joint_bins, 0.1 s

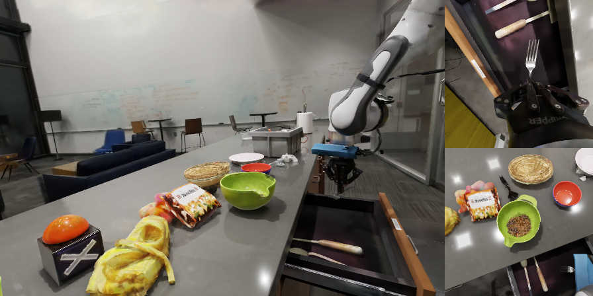R joints -29 10 22 -140 -9 150 75, 485 -56 19, 0 -1 -100, 97 25 0, 5. Camera -17 615 341, 90 -39 -19, -41 -91 -8

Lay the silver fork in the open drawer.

134 139 121 130 119 137 135 0
